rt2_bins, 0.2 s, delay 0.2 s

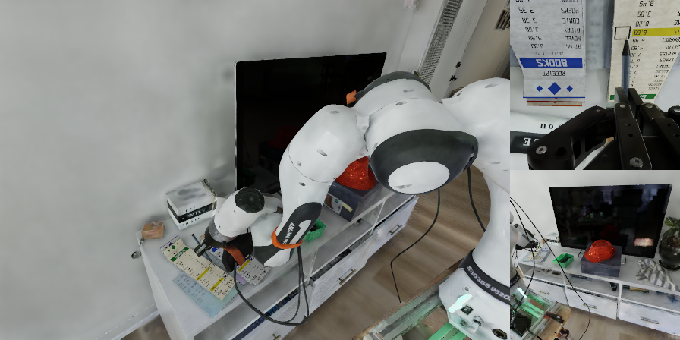R 507 -502 75, 23 -46 -86, 90 45 1, 7. Camera 644 51 731, -42 -74 -53, -89 46 5

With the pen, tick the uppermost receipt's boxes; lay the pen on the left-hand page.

0 128 128 122 128 128 128 255
